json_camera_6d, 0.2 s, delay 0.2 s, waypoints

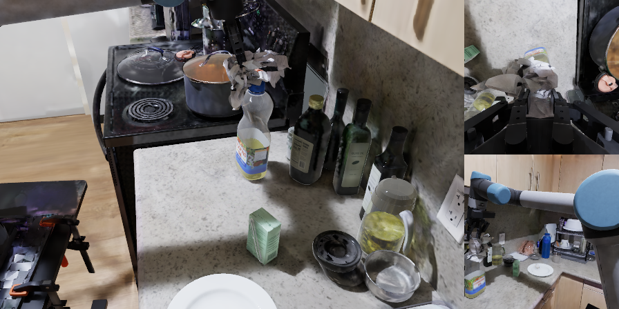R 21 -237 946, 27 75 60, -9 -60 79, 30. Camera 719, 0 -80 -60
{"arm": {"position": [0.021, -0.237, 0.946], "rotation": [-0.959, 0.267, 0.095, -0.088, -0.601, 0.794], "gripper": 0.030}}

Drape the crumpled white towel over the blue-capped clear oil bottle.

{"arm": {"position": [0.017, -0.235, 0.944], "rotation": [-0.959, 0.266, 0.095, -0.086, -0.596, 0.799], "gripper": 0.000}}
